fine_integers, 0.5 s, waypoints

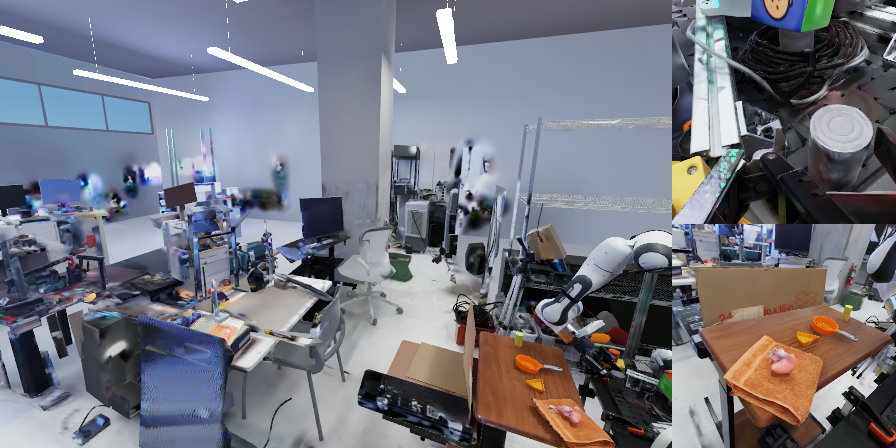R 280 -85 44, -75 46 -48, 53 85 -3, 66. Camera 747 1379 888, 46 -86 -22, -88 -47 0
28048,-8454,4364,-5950,-19961,-3144,6603

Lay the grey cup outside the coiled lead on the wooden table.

27668,-7568,3446,-5995,-20237,-3406,6631
